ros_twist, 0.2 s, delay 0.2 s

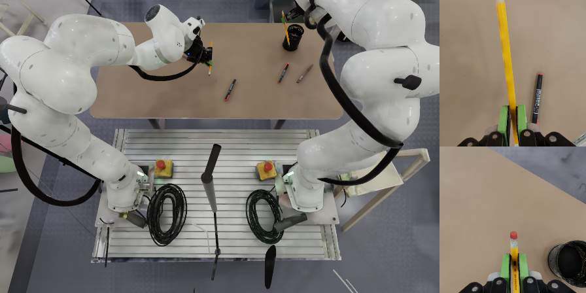R 631 -308 217, 43 39 -82, 61 -79 -5, 6. L 474 30 120, 14 -50 -85, -13 -86 49, 6. Camera -254 -18 960, 36 0 -93, 0 -100 0

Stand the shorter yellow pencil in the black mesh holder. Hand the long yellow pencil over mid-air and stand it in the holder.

right_twist: {linear: {x: 0.080, y: -0.055, z: 0.022}, angular: {x: 0.24, y: -0.34, z: 0.07}}
right_gripper: {position: 0.000}
left_twist: {linear: {x: -0.002, y: -0.108, z: 0.036}, angular: {x: -0.23, y: -0.06, z: -0.04}}
left_gripper: {position: 0.000}
